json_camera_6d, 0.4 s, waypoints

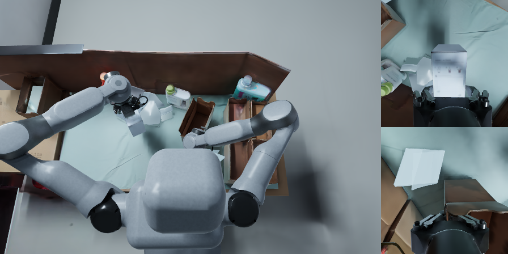R 57 60 1305, 14 -3 99, -92 -38 12, 3. L -290 -82 1159, -11 18 98, -89 41 -18, 74. Camera 1395, 1 -32 -95
{"right": {"position": [0.057, 0.060, 1.305], "rotation": [-0.372, 0.925, 0.081, -0.917, -0.380, 0.121], "gripper": 0.003}, "left": {"position": [-0.290, -0.082, 1.159], "rotation": [0.437, 0.892, -0.117, -0.892, 0.413, -0.180], "gripper": 0.074}}

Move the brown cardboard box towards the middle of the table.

{"right": {"position": [-0.003, 0.113, 1.287], "rotation": [-0.053, 0.997, 0.053, -0.999, -0.053, 0.004], "gripper": 0.000}, "left": {"position": [-0.449, -0.054, 1.174], "rotation": [0.801, 0.597, -0.039, -0.581, 0.761, -0.290], "gripper": 0.033}}
